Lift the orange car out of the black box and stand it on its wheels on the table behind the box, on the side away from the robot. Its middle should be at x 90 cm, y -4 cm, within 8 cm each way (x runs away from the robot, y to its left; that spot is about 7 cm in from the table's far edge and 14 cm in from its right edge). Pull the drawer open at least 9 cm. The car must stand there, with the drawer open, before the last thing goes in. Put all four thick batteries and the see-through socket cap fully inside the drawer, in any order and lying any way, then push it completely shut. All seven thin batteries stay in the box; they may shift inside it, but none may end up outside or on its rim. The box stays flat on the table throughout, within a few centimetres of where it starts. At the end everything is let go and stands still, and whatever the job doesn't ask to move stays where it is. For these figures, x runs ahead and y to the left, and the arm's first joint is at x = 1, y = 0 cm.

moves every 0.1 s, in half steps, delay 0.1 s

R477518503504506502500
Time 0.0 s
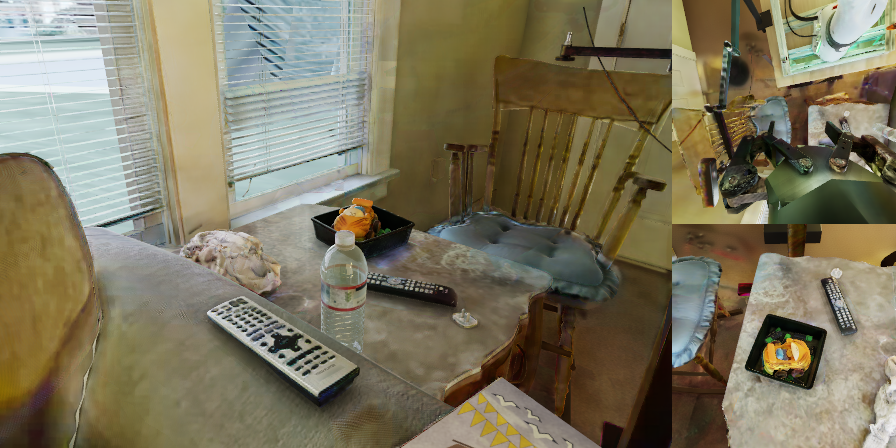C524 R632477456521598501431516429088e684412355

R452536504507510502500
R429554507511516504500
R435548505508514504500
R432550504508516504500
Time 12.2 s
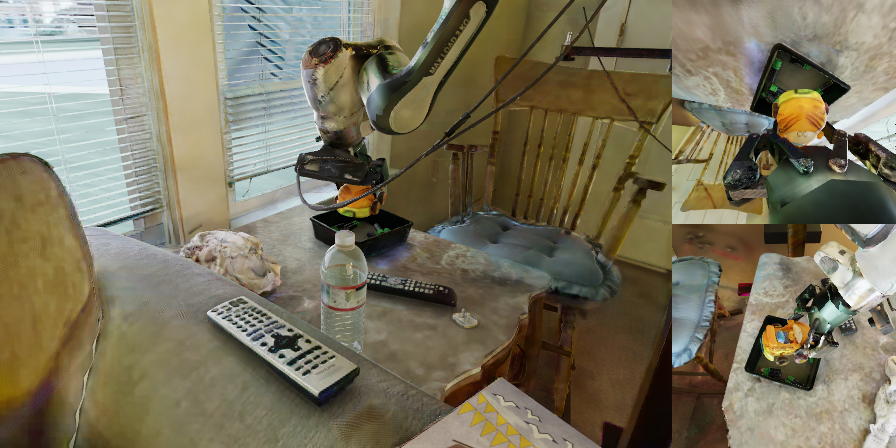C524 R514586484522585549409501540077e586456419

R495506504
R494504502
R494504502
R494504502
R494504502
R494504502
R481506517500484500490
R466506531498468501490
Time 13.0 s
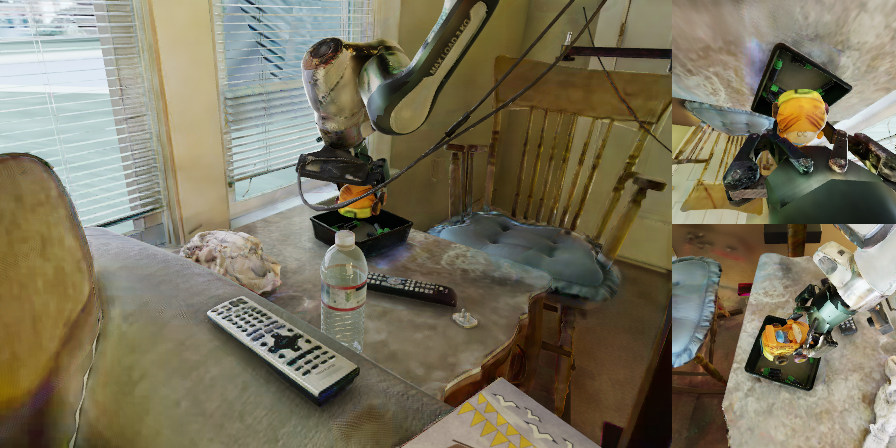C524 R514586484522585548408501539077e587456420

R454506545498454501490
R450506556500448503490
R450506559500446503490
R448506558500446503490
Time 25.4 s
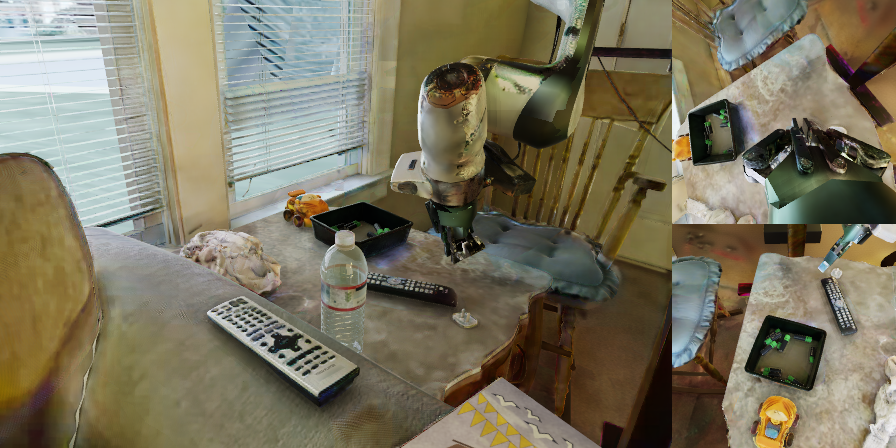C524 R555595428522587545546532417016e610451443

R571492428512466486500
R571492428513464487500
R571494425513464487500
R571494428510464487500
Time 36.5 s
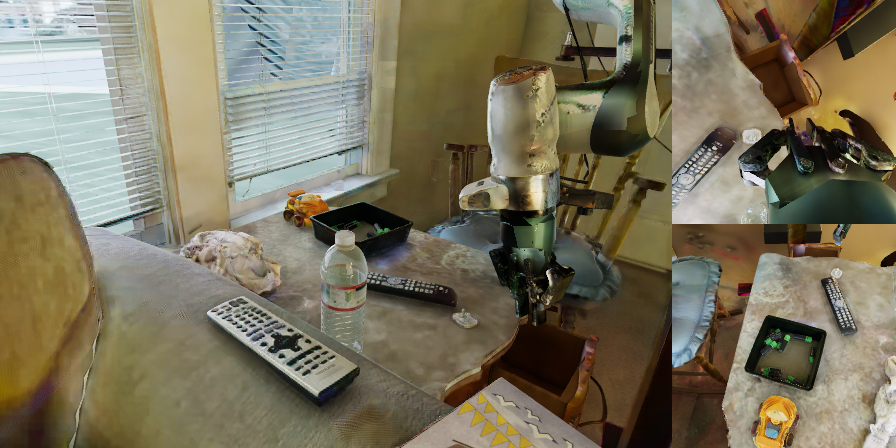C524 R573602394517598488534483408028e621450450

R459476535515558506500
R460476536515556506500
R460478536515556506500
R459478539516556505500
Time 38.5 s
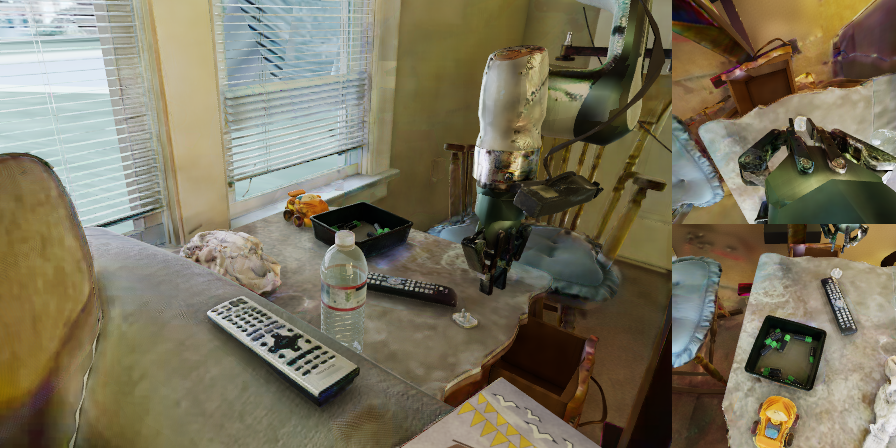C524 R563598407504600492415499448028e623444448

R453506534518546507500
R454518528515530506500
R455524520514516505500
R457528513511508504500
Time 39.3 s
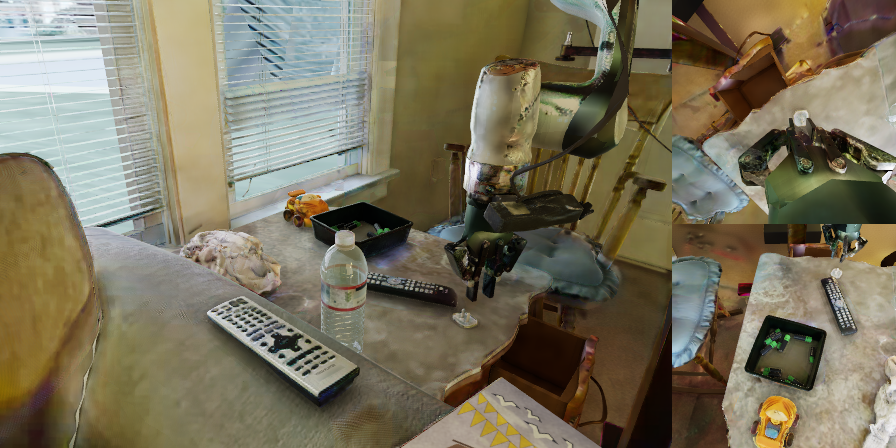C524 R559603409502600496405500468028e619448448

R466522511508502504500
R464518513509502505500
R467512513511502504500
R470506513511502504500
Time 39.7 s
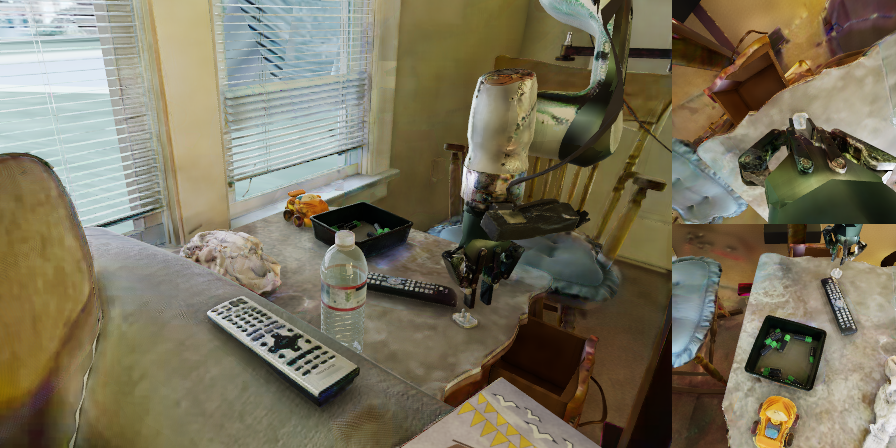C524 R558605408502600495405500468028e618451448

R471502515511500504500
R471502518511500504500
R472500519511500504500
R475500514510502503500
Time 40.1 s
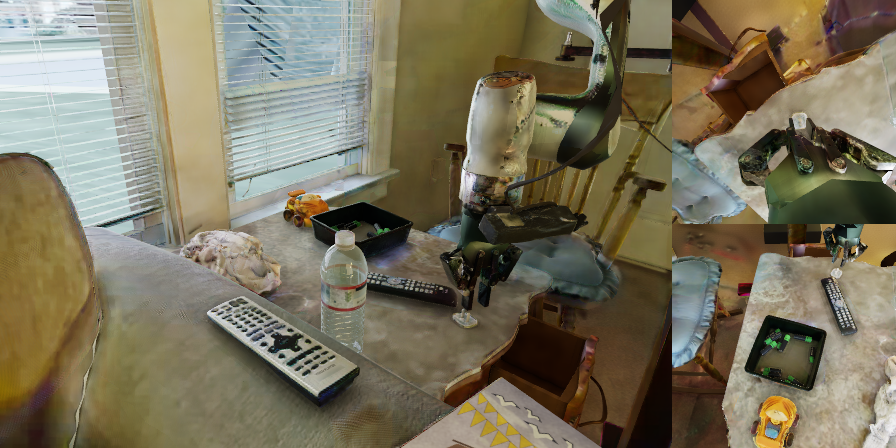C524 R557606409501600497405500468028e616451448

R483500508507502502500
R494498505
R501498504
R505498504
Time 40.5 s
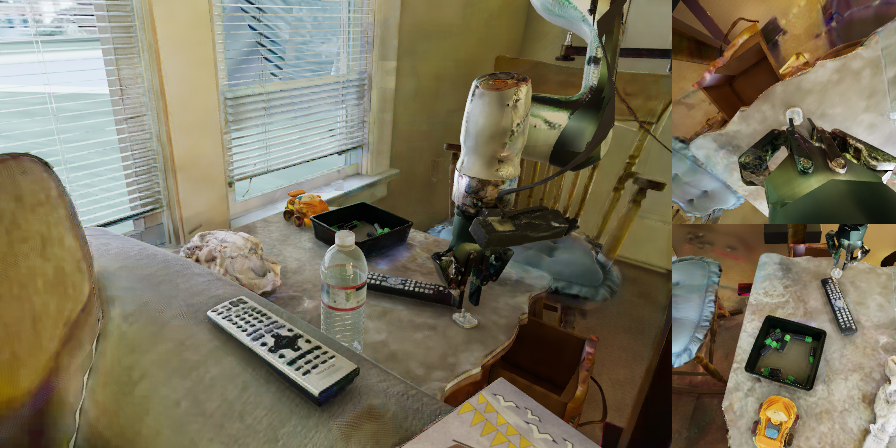C524 R554606409500600500405500469028e614452447

R505498504
R504496502
R503494500
R501494502
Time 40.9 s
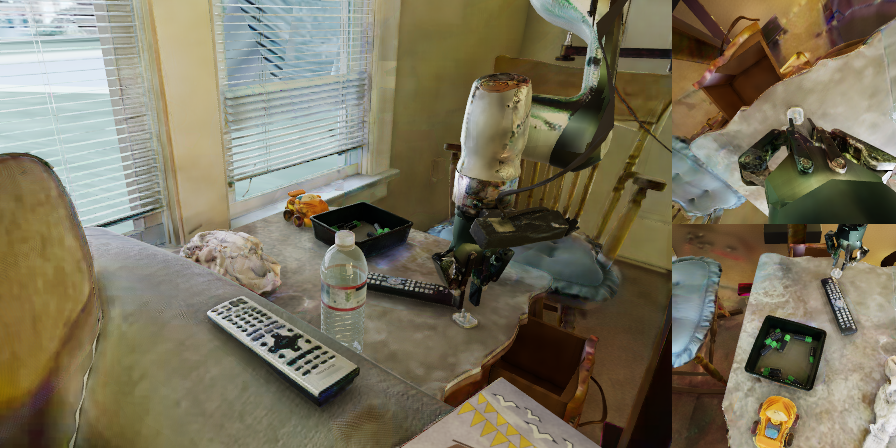C524 R554607410500600500405500469028e614451447

R501494502
R503496500
R502496499
R503496498
R503496498
R502498496
R502498496
R499498496
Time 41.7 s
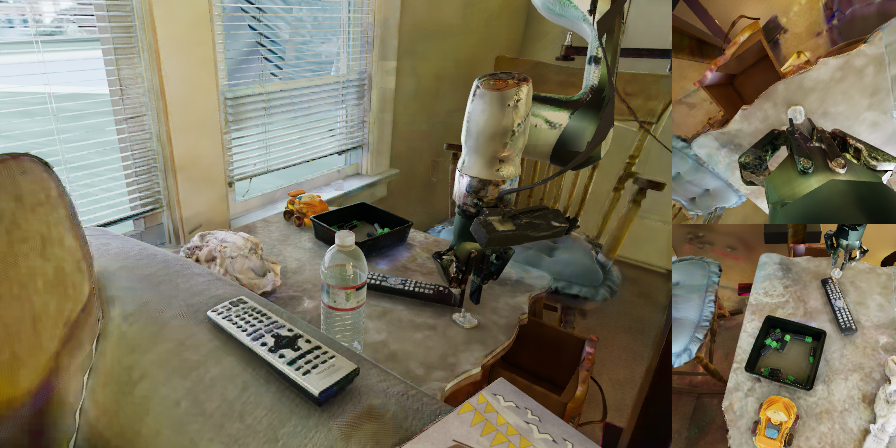C524 R555606410500600501405500469028e615451447

R499498496
R498498497
R498498497
hold
hold
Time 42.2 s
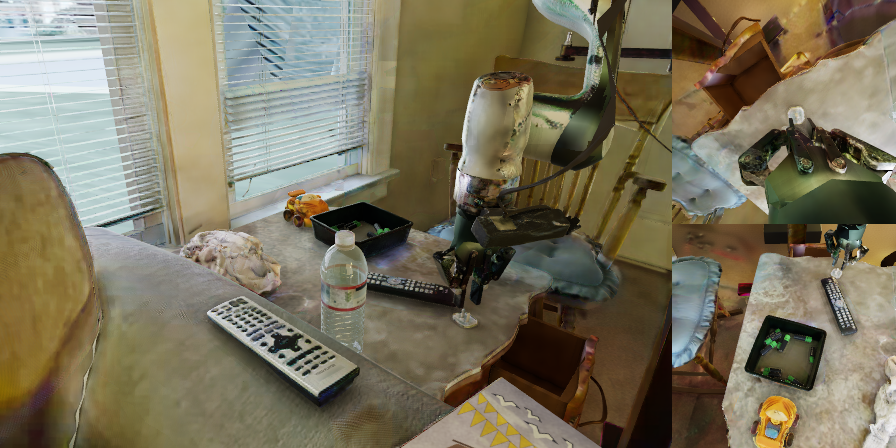C524 R555606410500600500405500469028e615451447

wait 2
R500512503499498498500
R500526503499496498500
R498534504
R498542504
R498546504
R496548501
R494544499
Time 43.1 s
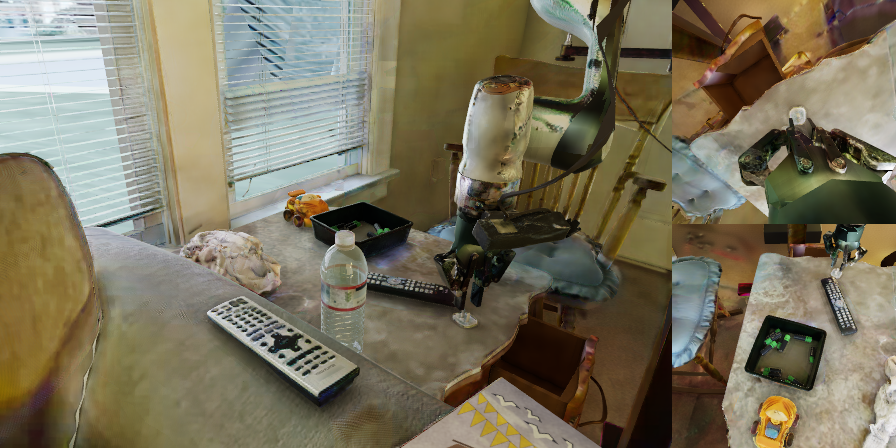C524 R555608411500600500405500468028e615452448

R492540499
R492534499
R492530499
R493528501
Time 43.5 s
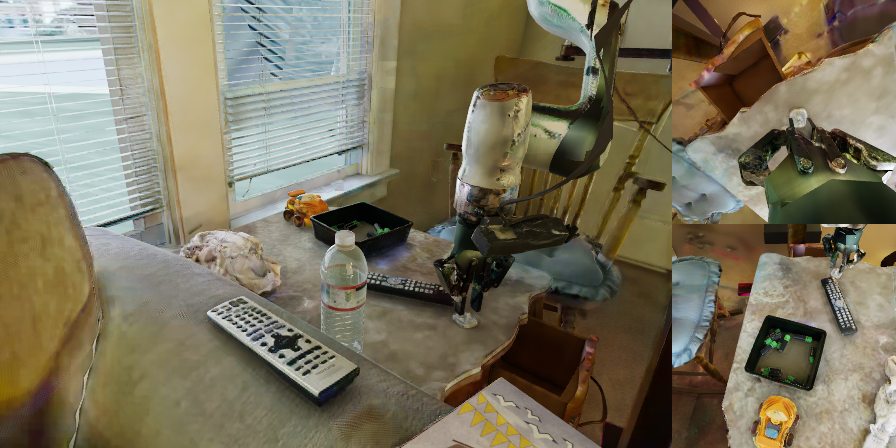C524 R555610410500600499405500468028e614455448

R493526501
R494524499
R496518498
R496510498500498500472
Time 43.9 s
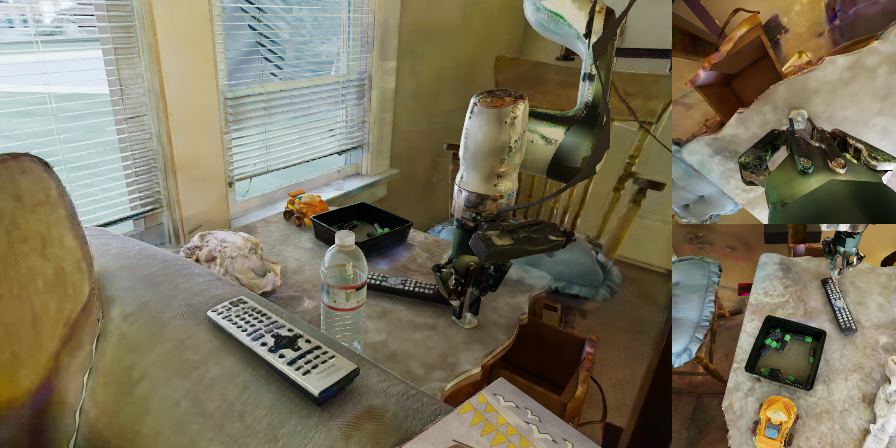C524 R555613410500600499405500468028e613457448

R498504501500498500472
R501500502500498500475
R505502504500500500485
R505502504500500500494
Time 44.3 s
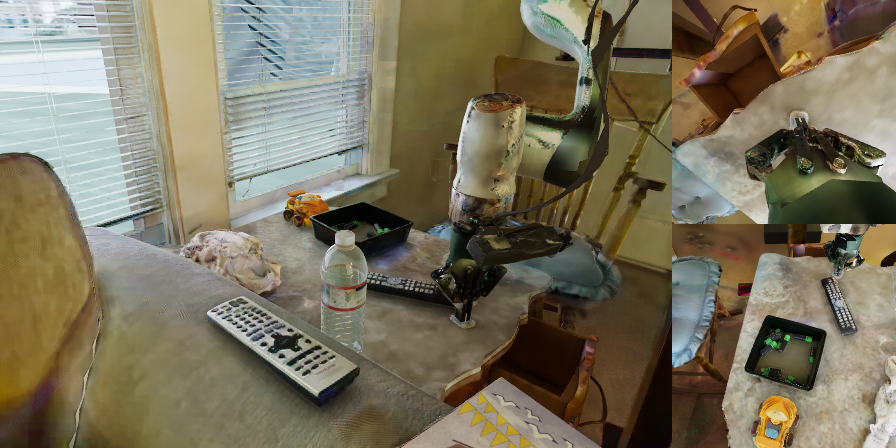C524 R554613410500600499406500467006e613458448

R505502504500500500494
R507496502500500500494
R507490502
R507476502
R507462502
R507436502
R506408501
R507386499
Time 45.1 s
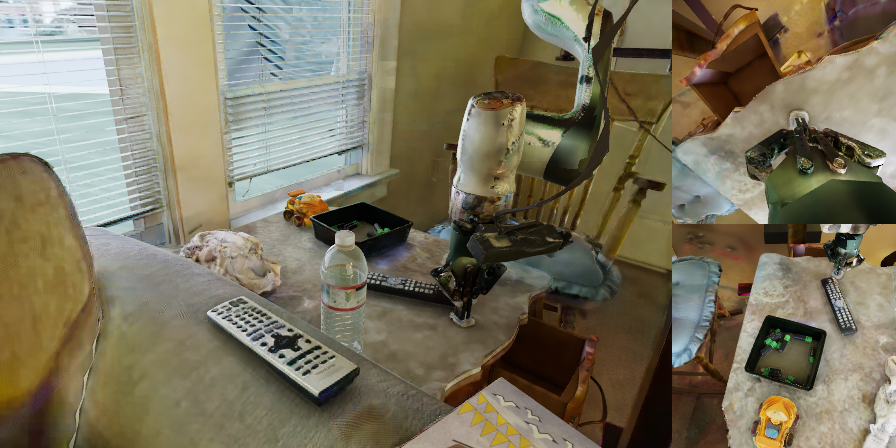C524 R553611410499600499406499467006e614455448

R511376501
R517402502
R524430502
R524456499
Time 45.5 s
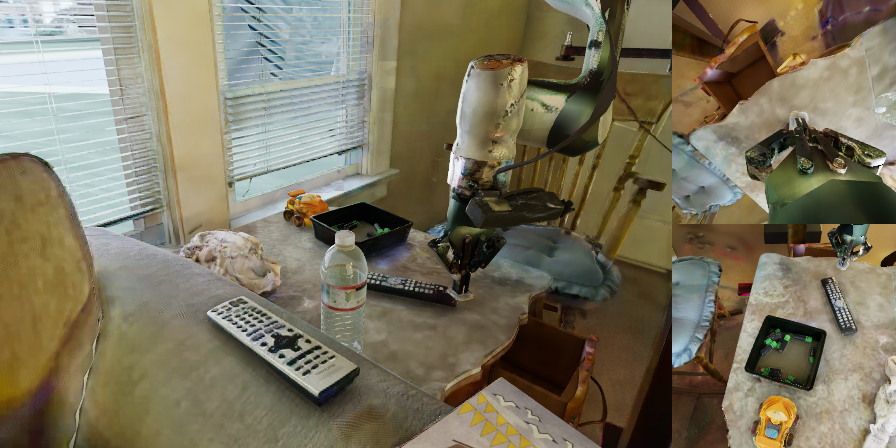C524 R552599411498600499406498467006e618447446

R522470496
R518476494
R514476495
R512478499
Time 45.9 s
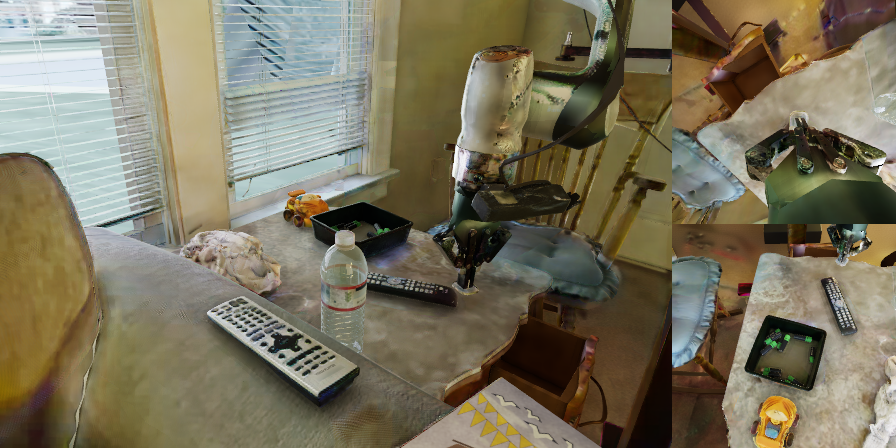C524 R553597410499600499406499467006e619444445

R508482501
R505490504
R501496502
hold
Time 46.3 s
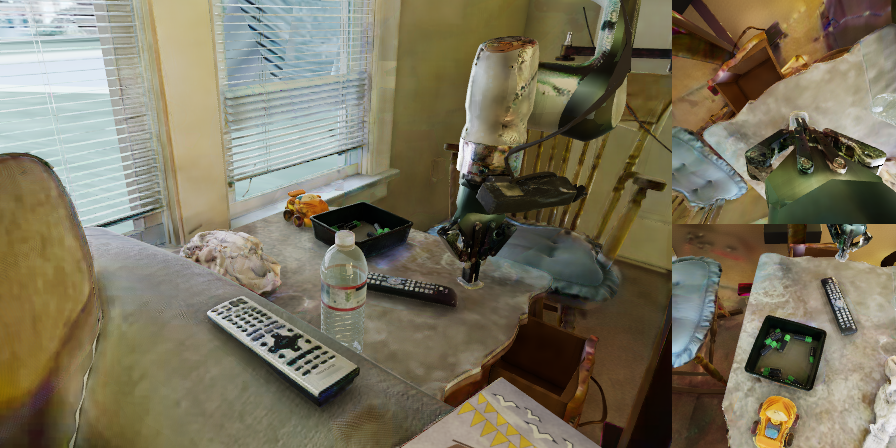C524 R555595410499600499406499467006e620442445

R497504500
R497504500
R497504500
R497504500
R497504500
R496504498
R496504498
R496504498
R516500501504488492494
R534498502509474485494
R550494502513464480494
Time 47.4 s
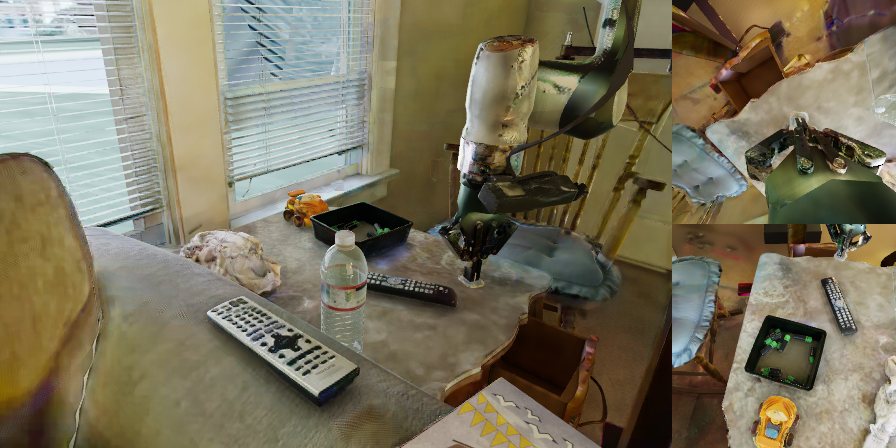C524 R556595411503600501407503462006e620441444

R560490502514460479494
R564488504516458478494
R563484507518456478494
R562484508520456477494
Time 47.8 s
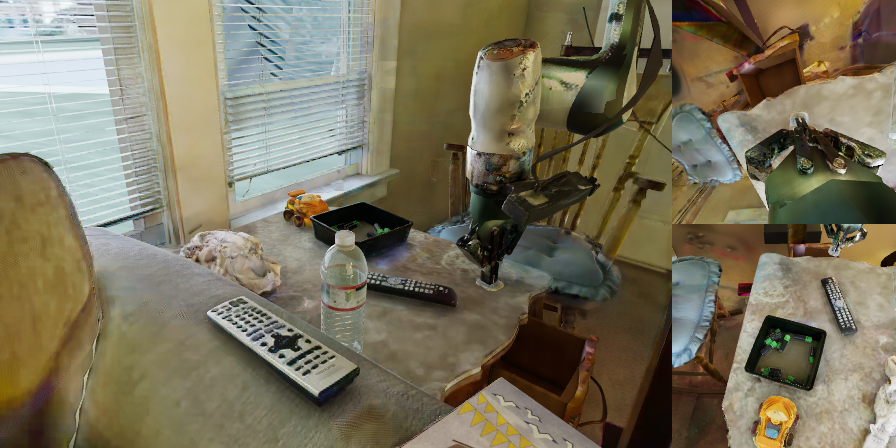C524 R565596411513599508418515445006e619440442

R559484505521454478494
R569494497518464484494
R578502490513472487494
R569506495511480494494
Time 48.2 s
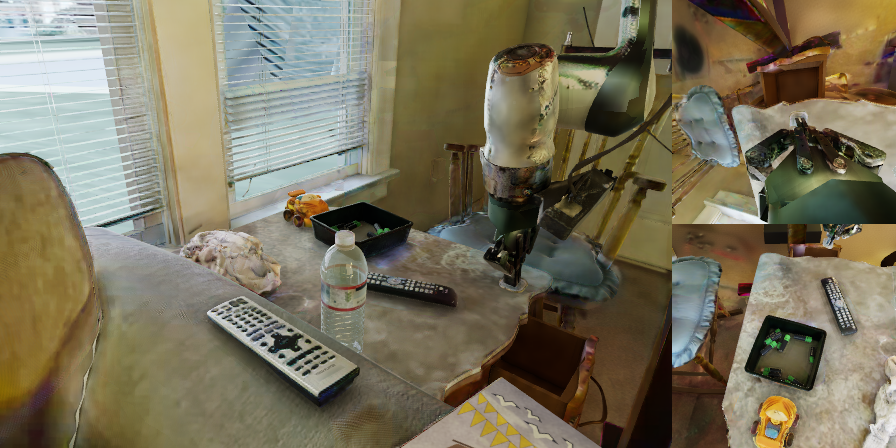C524 R573596409520596517431527433006e616438439

R568520490509488498494
R567532486507494502494
R569544475505498504494
R562562475
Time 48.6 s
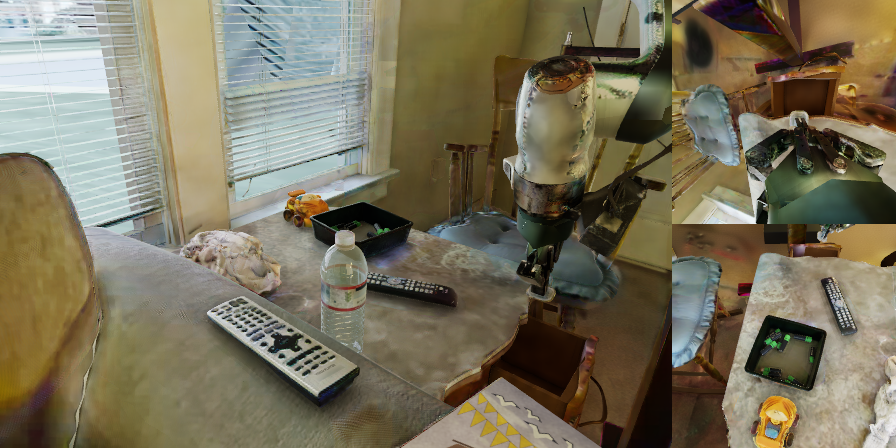C524 R583598407522595522437531429006e615439439

R554580478
R543586484
R532596496
R519604505
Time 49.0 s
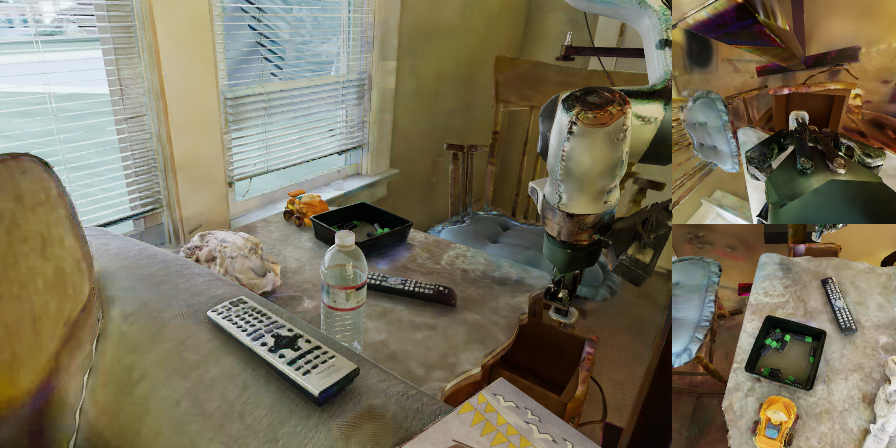C524 R593608404522595523438532428006e611447442

R509602511
R507606512
R507610512
R507604509
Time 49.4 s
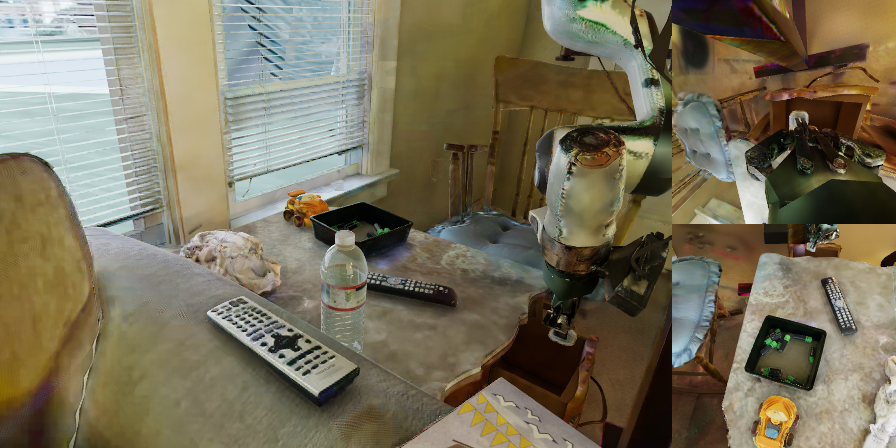C524 R595621407522595523438531428006e609459446

R508608507
R508612504
R506596501
R504592499
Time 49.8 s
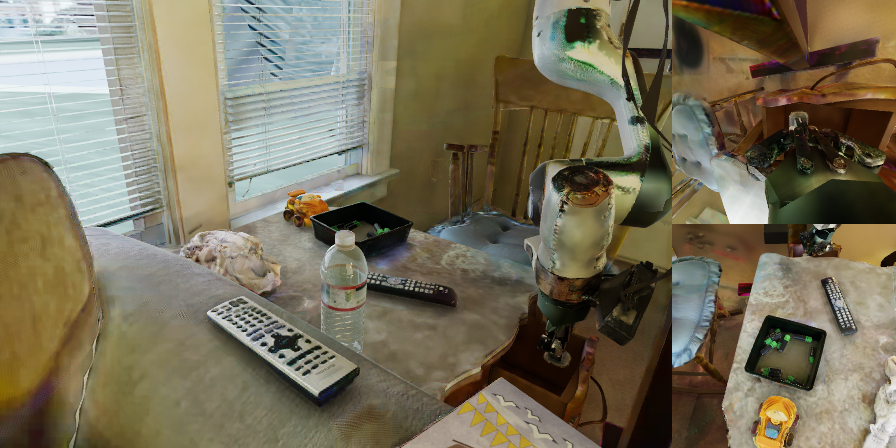C524 R596634409522595523437531429006e608471449

R503584498
R503578500
R503568500
R503552500
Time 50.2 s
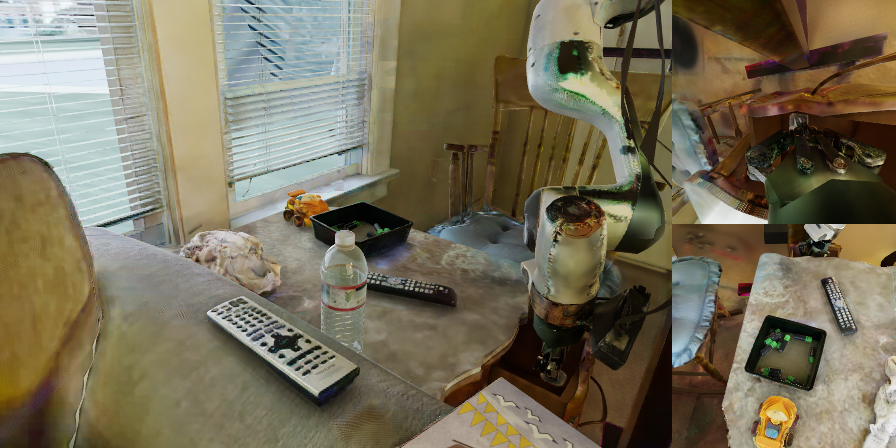C524 R597643409522595522437531429006e607480449

R506544501
R504538502
R505536504
R507534502
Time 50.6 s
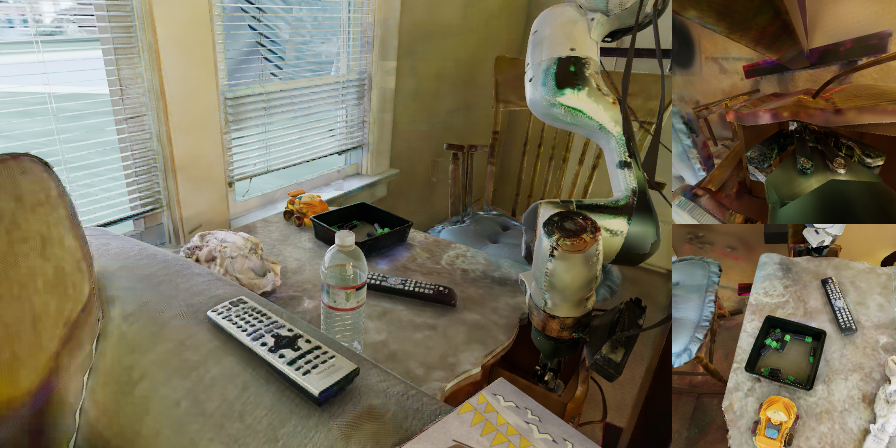C524 R597648409522595522437531429006e607485449

R507532502
R508530501
R506530501
R504526499
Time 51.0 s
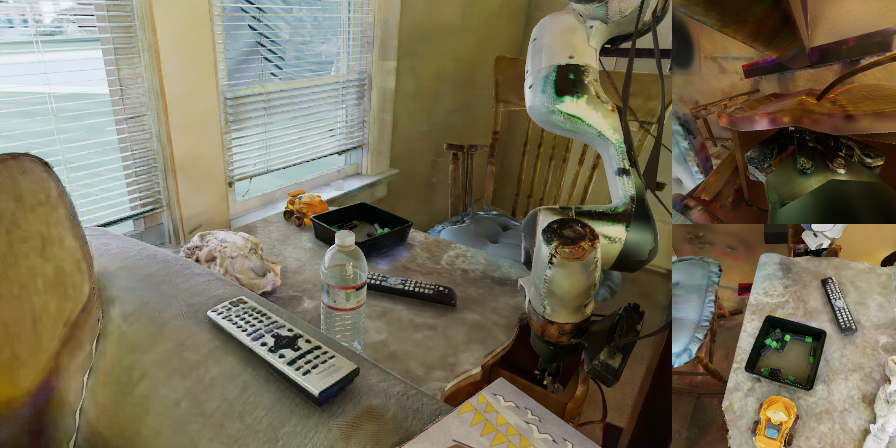C524 R598651410522595523437532429006e607488449

R504522499
R505518496500500503518e482508486
R505516496500500503518e481504485
R505514496500500503517
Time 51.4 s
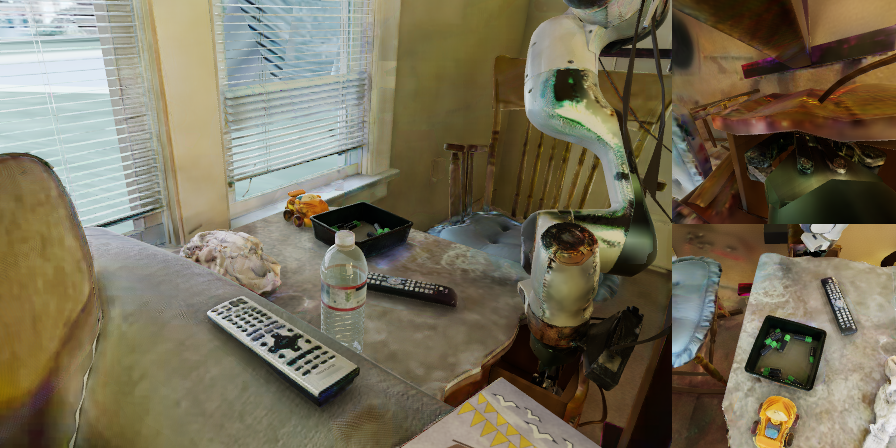C524 R598652411522595523437532429016e607489449

R504512495498502504508
R504510495
R500506497
R500504497
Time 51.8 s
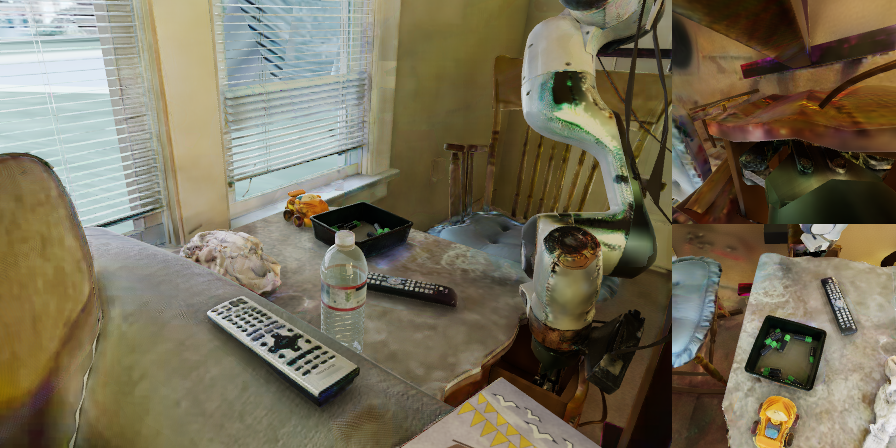C524 R598653410522595523437531429024e605489448

hold
hold
hold
R494470492
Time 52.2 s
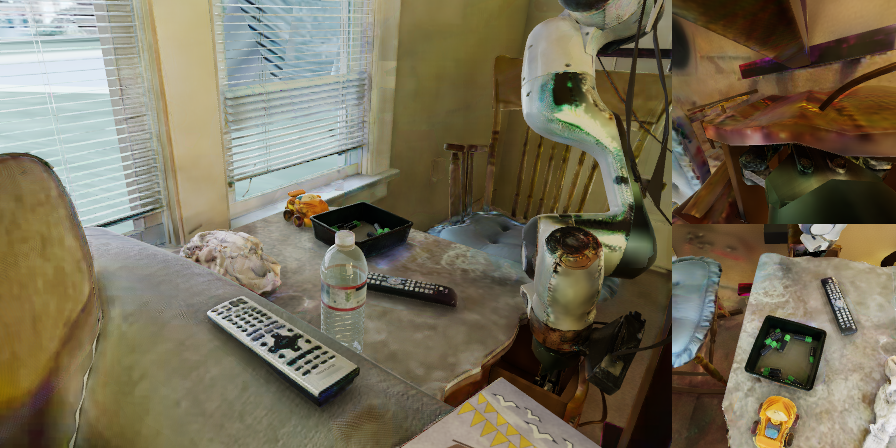C524 R598654410521595522436530429024e605488447

R486438485
R480408480
R478380479
R478354479
R483338481505498496500
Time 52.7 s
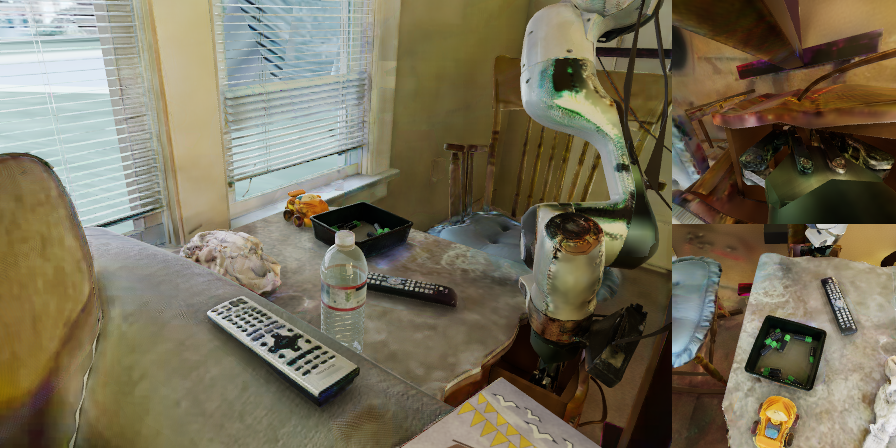C524 R593644405519596520435528429024e604480447

R485328487506498495500
R488324491508496494500
R486324511508494494500e543336480
R485326529508494494500e558334478
